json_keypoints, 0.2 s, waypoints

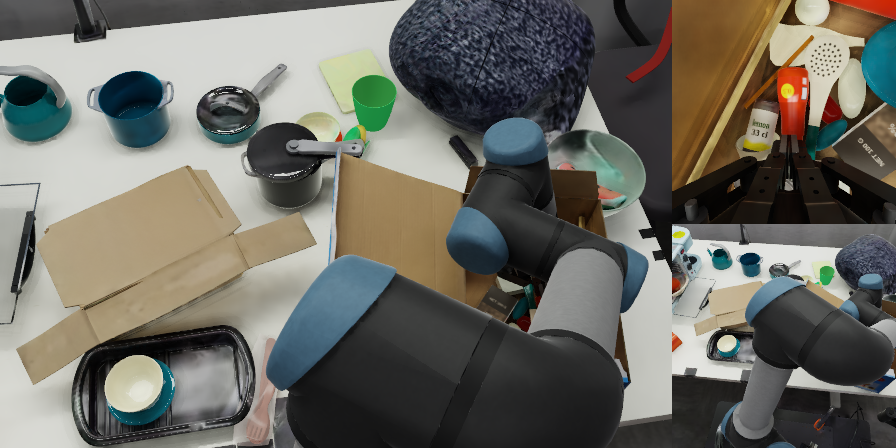R 497 -303 55, -23 -28 -93, -12 96 -26, 1. Camera 3 67 1052, 54 -7 -84, -12 -99 0
{"arm": {"points": [525.3, -269.6, 166.7, 498.6, -313.4, 57.7, 496.2, -293.1, 52.3]}}

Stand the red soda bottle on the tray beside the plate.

{"arm": {"points": [524.0, -268.5, 156.7, 496.3, -311.0, 47.5, 493.9, -291.7, 42.5]}}
